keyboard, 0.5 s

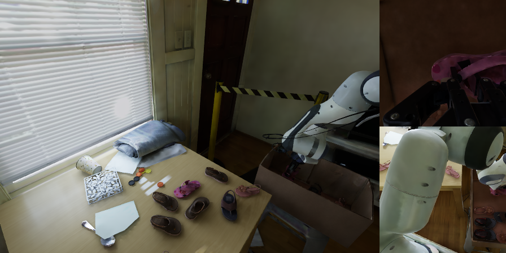R 589 762 762, -10 99 7, 73 2 68, 21. Camera 754, 2 52 85, 100 -3 0

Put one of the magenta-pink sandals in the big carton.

> f2 x21
